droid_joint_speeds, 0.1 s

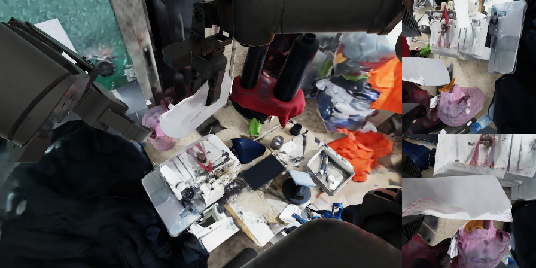R joints 35 -152 -39 -87 -58 20 74, 508 -171 276, -2 12 -99, 98 19 0, 47. L joints 48 152 83 -89 -101 -68 49, 465 31 343, 9 -44 -89, 98 21 0, 88. Camera 165 53 699, 47 -30 -83, -53 -85 0

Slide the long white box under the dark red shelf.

[-0.04, 0.04, 0.07, -0.03, 0.04, 0.03, 0.00, 0.98, -0.09, -0.15, -0.04, -0.11, -0.07, 0.00, 0.14, 0.06]
